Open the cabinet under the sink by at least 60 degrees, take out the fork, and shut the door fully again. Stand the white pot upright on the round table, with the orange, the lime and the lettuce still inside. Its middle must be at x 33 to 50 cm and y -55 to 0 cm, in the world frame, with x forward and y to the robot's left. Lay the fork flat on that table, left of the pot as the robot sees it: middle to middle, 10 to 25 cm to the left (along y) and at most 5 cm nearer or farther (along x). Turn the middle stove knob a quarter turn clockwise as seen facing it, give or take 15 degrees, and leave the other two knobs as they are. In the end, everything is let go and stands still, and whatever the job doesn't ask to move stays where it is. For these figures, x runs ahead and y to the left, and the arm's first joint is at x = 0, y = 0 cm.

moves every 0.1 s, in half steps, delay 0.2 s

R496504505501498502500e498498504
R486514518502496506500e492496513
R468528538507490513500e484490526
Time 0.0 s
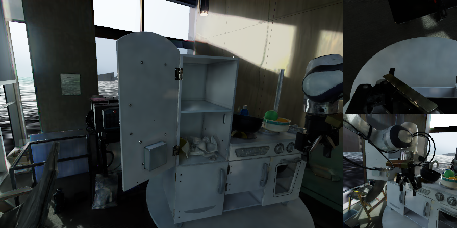C513 R631571380512599495402511484088e628483265

R451544562512486521500e473484544
R445560584517482524500e464480563
R448574599521482526500e457478580
R460584610526484526500e457478595
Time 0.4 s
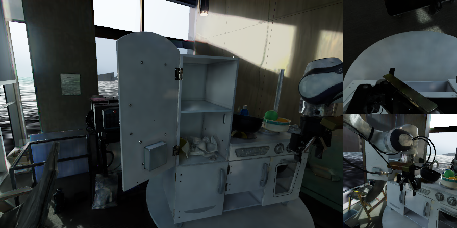C513 R626574385505600500402505480088e627482268

R476590613529488523500e461482607
R496594614531492519500e467486612
R517594606532496514500e477492615
R537592596533502508500e484498612
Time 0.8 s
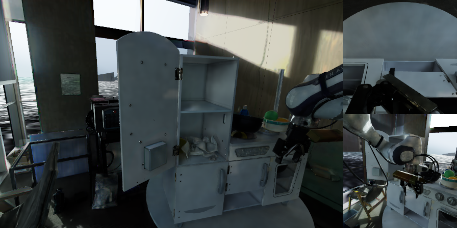C513 R619586400491599513404494473088e621479280

R554588579530506501500e491502605
R564580562526508496500e499506594
R566568544521508492500e503508579
R558552530517508493500e504508561
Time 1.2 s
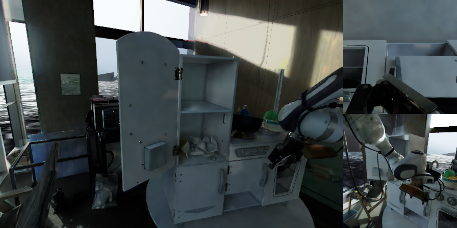C513 R623599413486595529404494474088e619479295

R544534517513504493500e503506542
R528516512508502494500e501504522
R515504507507500495500
R507496507505500497500
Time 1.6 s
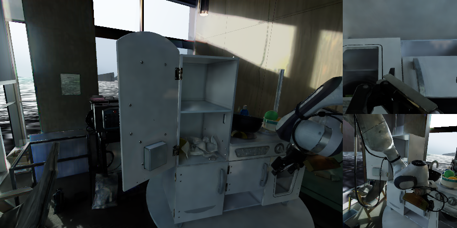C513 R631608417490593536403498477088e620480304

R505494507
R505494504
R508494504
R507496503
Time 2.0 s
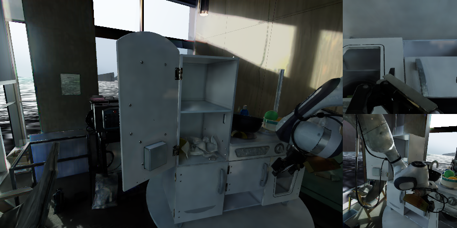C513 R632608418490593536403499478088e620480305

R503498500
hold
hold
hold
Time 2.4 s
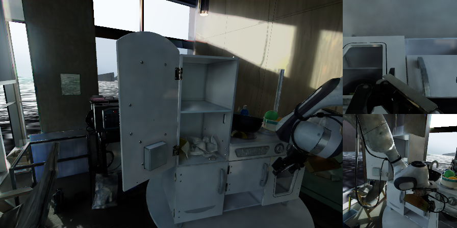C513 R632608418491592538403500478088e620480305

hold
hold
R492504516497500500480
R482510533496498498480
R470520561493498497460
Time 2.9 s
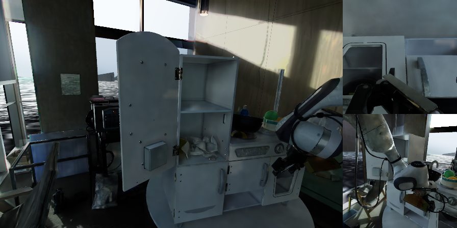C513 R632608418491592538403500477087e620480306

R463532586489500498461
R470538588490502500471
R478542580491502501481
R491536556494502502491
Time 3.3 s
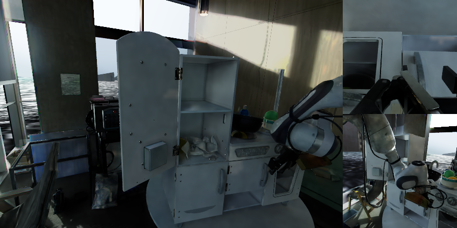C513 R628609424492593536403501476050e620481310

R497524537
R499514523496502501464
R499506516497502500464
R499502513497502500467
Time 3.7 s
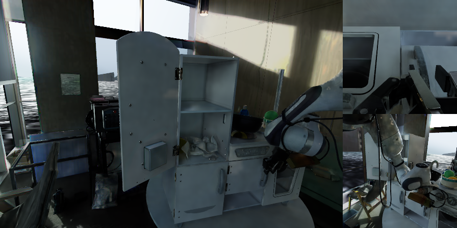C513 R626613430491594534403500475034e622483319

R501502509497502500477
R502504506497502500487
R502506503498502501486
R503504493498506501486
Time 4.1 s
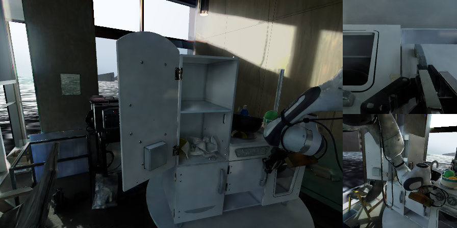C513 R626613432492594534403501476013e622484320

R504504485498510501490
R504504465498520501490
R504504443498530501490
R502506413500542500490
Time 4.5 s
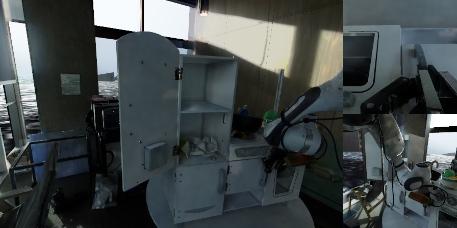C513 R626613432492594534402500478013e622484320

R498506388502552499490
R487506369502562499490
R479506358500566500490
R462506350501572502490
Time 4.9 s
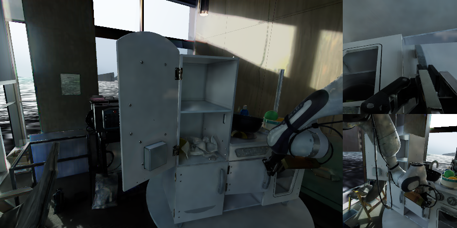C513 R626613425500594534400500498013e621482315

R449506347501576502490
R432506347501578502490e429488374
R420506351501580502490
R408504364502576499490
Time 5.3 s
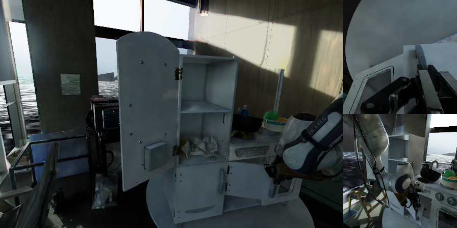C513 R622613409511594532405500531013e617479302

R401504379503570498490
R402504401502562499490
R405504416503556500490
R417504436503546500490
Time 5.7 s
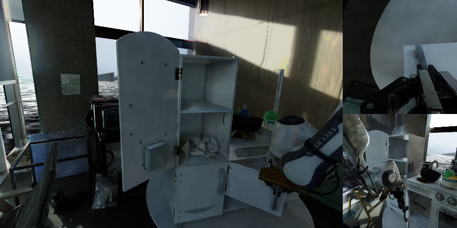C513 R611614391523594525425501566013e608479287

R431502451501536502490
R448502466501526502490
R464502477500518503490
R477502485498510501490
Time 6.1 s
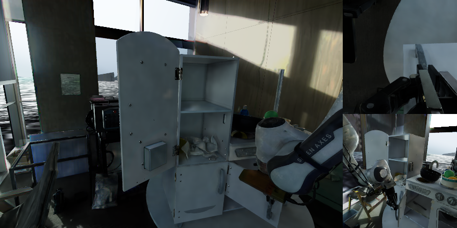C513 R600614382529594520443500582013e603480280

R485502489
R489502491
R491502491
R491502491
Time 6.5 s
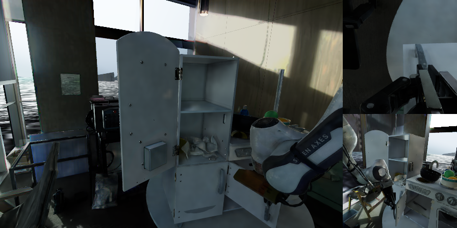C513 R597614381530594519447500585013e603481280

R493502493
R495502493
R497502495
R498502494
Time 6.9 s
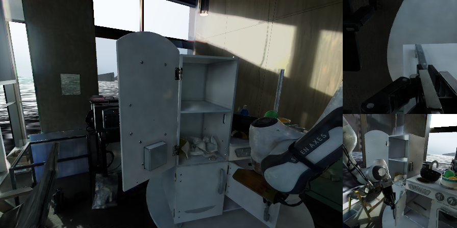C513 R597614381530594518449500586013e602481279

R499502496
R499502496
R499502496500498500525
R499500496500498500525
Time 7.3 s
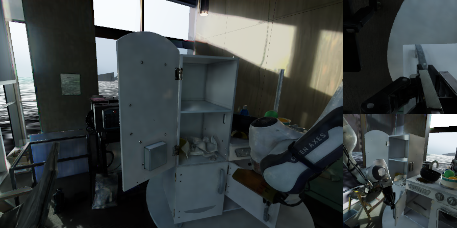C513 R596614380529594518449500586013e602481279

R499502496500498500524
R503502498500498500515
R500482500497490502506
R497464502495484506500
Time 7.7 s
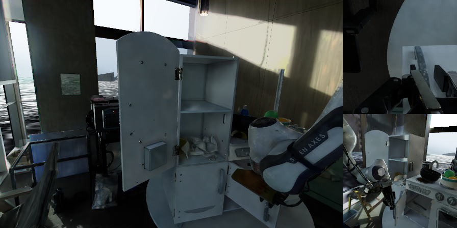C513 R595614380529594518449500586035e602481279

R485426506491470511500
R479394508488460514500
R479376515484450516500
R481368521486444518500
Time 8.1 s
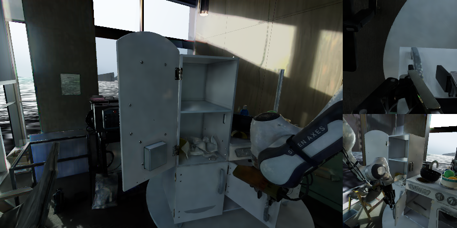C513 R593608381522596517438500579038e606481275

R505394541490438517500
R526422560494434516500
R556462588500428517500
R575488608503422518500
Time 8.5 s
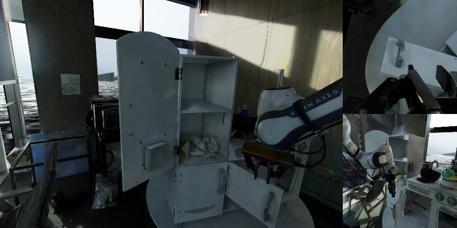C513 R590592386510598517420498560038e612481270

R585506629507420520500
R587516642508418519500
R581520637514422520500
R557520607513444515500
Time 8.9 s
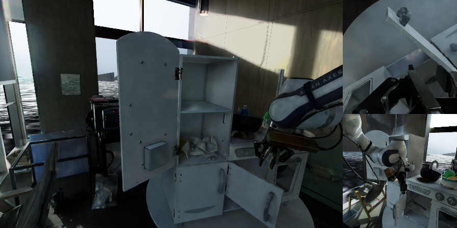C513 R601586400493598521404488524038e619480276

R554520599518448514500
R537516572514464510500
R537512562527464520507
R538512549533468528507
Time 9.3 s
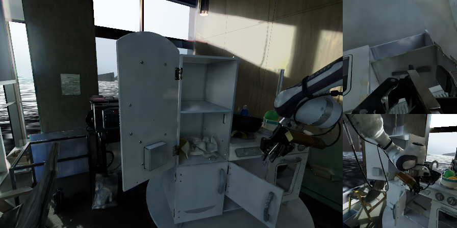C513 R611588416474594523403476489038e623479292

R538512539533474526505
R539520526543480529500
R530526515545484532500
R522526506537490525500
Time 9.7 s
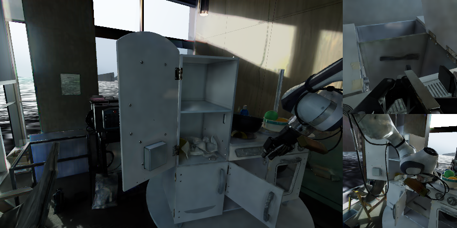C513 R613588421458585531410466473045e625479297

R517558503541490512514
R506578505542488504514
R502574503533490498511
R501608512533492481515
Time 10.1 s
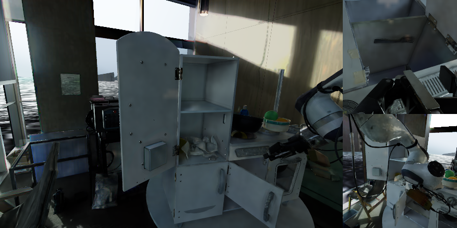C513 R616591424445569547417462459052e626479301

R505588511523496481513
R501610519526498471513
R507594513517498473508
R497608527520498466511
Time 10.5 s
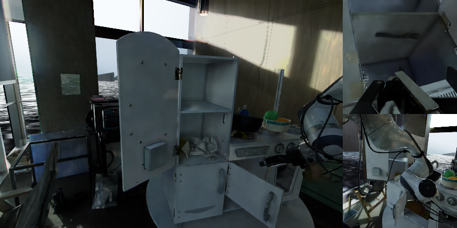C513 R613602426445561557418473450069e623481310

R488622541523498464511
R465612562522494469511
R449606573515490477500
R437582584510486486500
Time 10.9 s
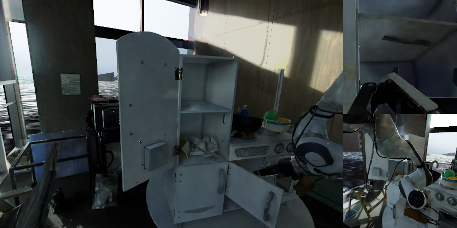C513 R610614430452558566415490447082e618485321

R436564590507486493500
R450548575505488497500
R466538559505490497500
R488530535502494496500
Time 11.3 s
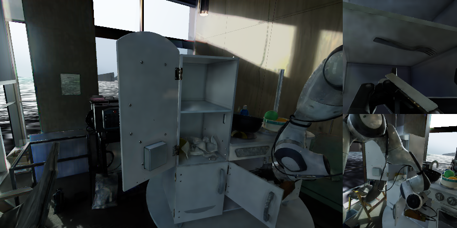C513 R598624441451556567419498442083e610492334

R504522519
R510516507
R513510501
R513510498
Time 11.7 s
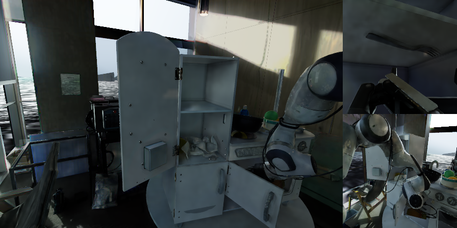C513 R594627447449556566421499439083e607496340

R513510498
R513510498
R512508499
R509504499
R504502499
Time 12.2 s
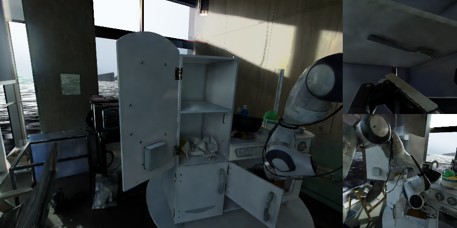C513 R595628447449556566421500439083e607496340

hold
hold
hold
hold
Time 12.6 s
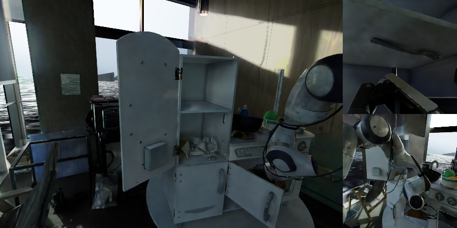C513 R596628447450556566421500439083e607497341

R490508503505496507500
R482516506510492510500
R473532510516488516500
R469546515520484518500
R475548523518488514500
R481546531515492511500e480560554
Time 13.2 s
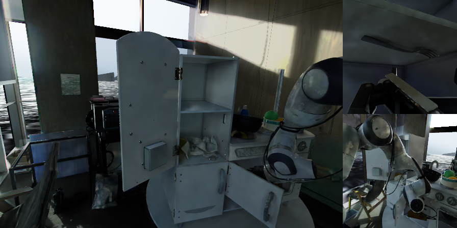C513 R592629447443550565424499435083e607499343

R482538537510496507500e474552543
R485530540505500504500
R486524539
R487518537
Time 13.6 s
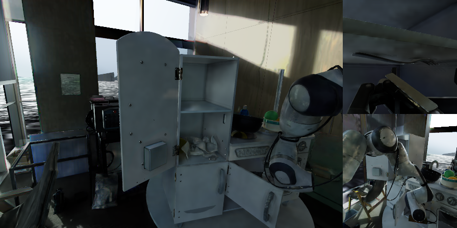C513 R589636450437542566428500431083e606506351

R491510526
R495510513e470518507
R497510507497502502460e468516503
R497510502497502502460
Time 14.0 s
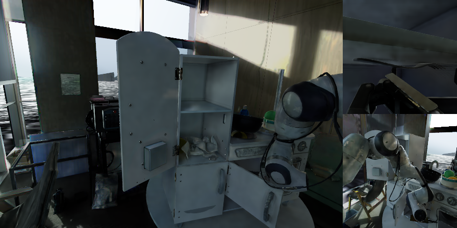C513 R588637455437541566428502430083e604510353

R496508501497502502460
R494508499495504503460
R496510498495504503460
R496512498495504503460e471512501
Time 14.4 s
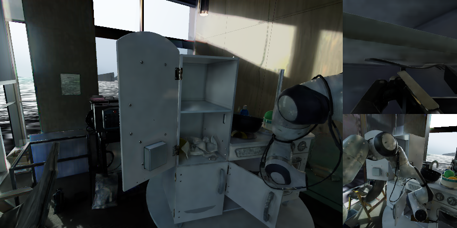C513 R588637455437540566429503430055e601511353

R495512496495504503460e467512499
R494512495494504502470
R493514493494502502480
R497512492496502501490
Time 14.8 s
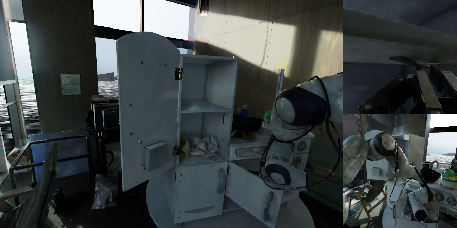C513 R588637456437540567428502430015e599512353

R500512493496502501491
R500510493496502501491e477510499
R501512492497502500491e474510499
R501512492
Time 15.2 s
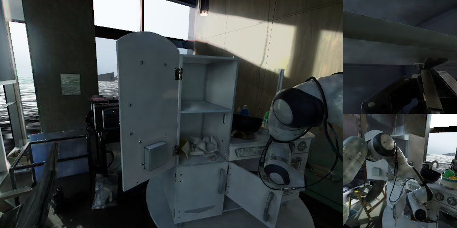C513 R587637456437540566428501431009e597512353

R501512492
R503510493
R504504482
R506498474e486492488
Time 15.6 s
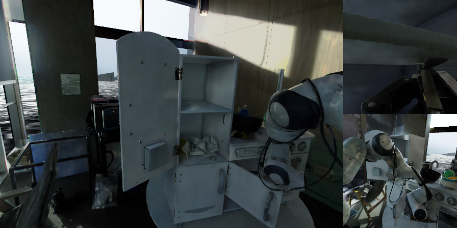C513 R587637456437540567427501431009e594513353

R508492467e486486483
R509488461
R506488471
R504488478
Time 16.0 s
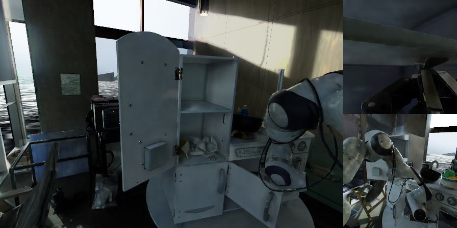C513 R588637454437541566428501431009e593513352

R503488483
R502488486
R502488486
R501488487
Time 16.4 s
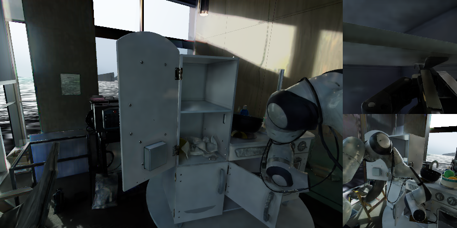C513 R588637452437541566428501431009e592512351

R502488489
R500488493
R499488498
R498488504
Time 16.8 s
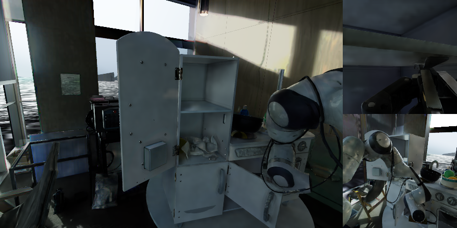C513 R589637451438541566427500432009e592512350

R497490507
R497492507
R498498504
hold
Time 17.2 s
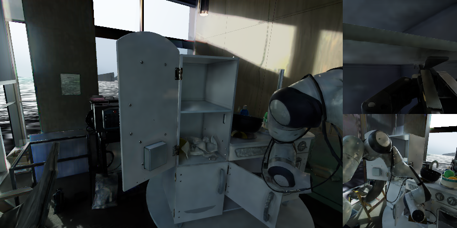C513 R589635450438540567427500432009e593510350

hold
R501504502
R501504502
R501504502
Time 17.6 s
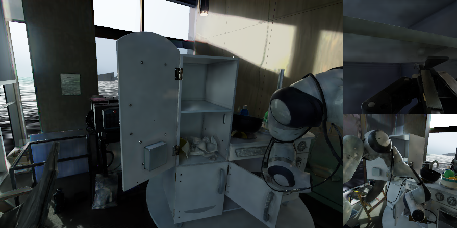C513 R588635451437540567427500432009e593510350

R501504502
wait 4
R508498487497498500491
R519496472
R537490442496496498491
R554480414495496496491
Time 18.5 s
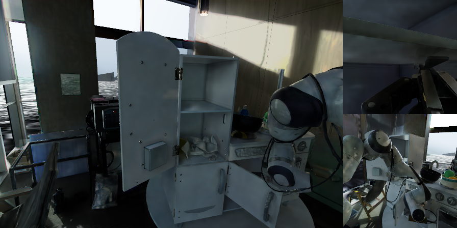C513 R588636450437542566428501431009e593510349

R573470386489494495491
R583464365485494493491e543424440
R593464355475496493491e548418429
R594466354466498490491
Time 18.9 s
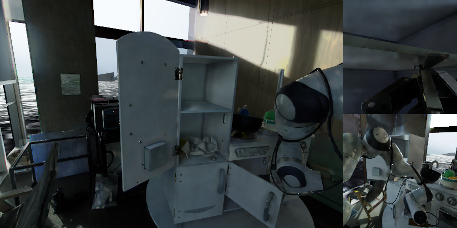C513 R597636440437548561431500428009e596506347

R586480362460500492491
R575492375458500493491
R550528398466498500491
R530560415473496507491
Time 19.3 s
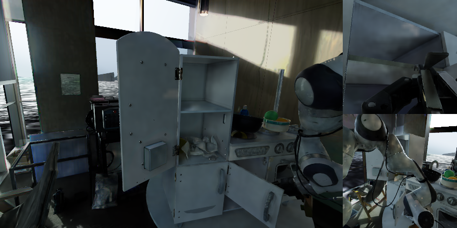C513 R615635418440564547433492426009e603497340

R506604439482494516491e498576587
R490638455489490523491e503622624
R482662468494486526491
R483674483500488527491
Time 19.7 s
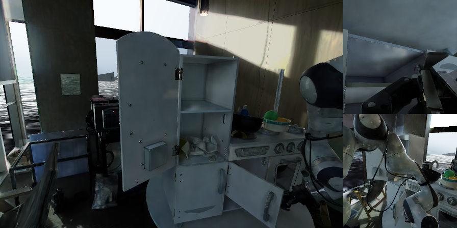C513 R618641408437567540436484425009e605499342

R487660495502490523491
R490642503502492520491
R493610510503496515491
R496582515504500512491
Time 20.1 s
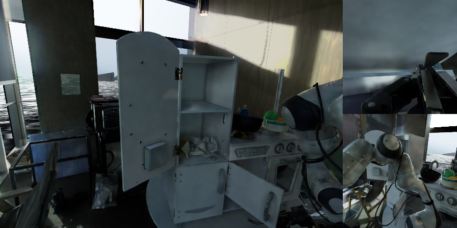C513 R614665403426559533445476420009e608519360

R497564517504502509491
R500554517504504509491
R500546514505504507491
R504544512505504507491
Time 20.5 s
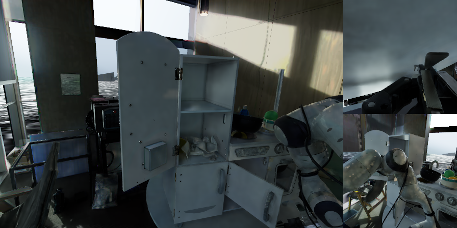C513 R613676403424557531447474419009e610531366

R504532509503504505491
R504520509503506505491e494538509
R503510508505506507491
R505506507503506505491
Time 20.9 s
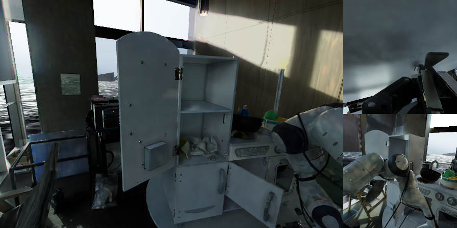C513 R613681404424557530448474418009e610537368

R505506504503506505491
R505506504502506503491
R506504501
R507504500
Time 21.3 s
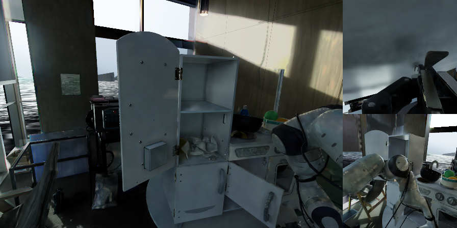C513 R613682405423556532447474419009e610538369

R504504499
hold
hold
hold
